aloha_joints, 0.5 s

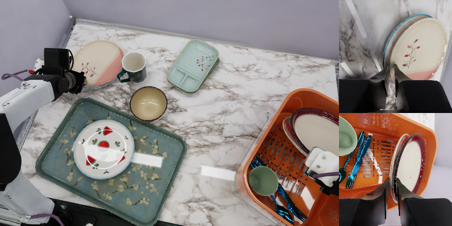R joints -23 71 69 -62 -33 -96, 292 -356 214, 55 36 -75, 83 -24 50, 16. L joints 10 113 72 -14 -13 -70, 466 403 34, 49 34 -80, 87 -17 46, 10. Camera 141 -10 751, 35 8 -93, 21 -98 -1
[0.183, 1.970, 1.260, -0.251, -0.229, -1.228, 0.11, -0.409, 1.236, 1.212, -1.076, -0.580, -1.683, 0.18]

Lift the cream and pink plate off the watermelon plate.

[0.217, 1.814, 1.173, -0.279, -0.205, -1.192, 0.00, -0.398, 1.239, 0.844, -0.732, -0.555, -1.675, 0.00]
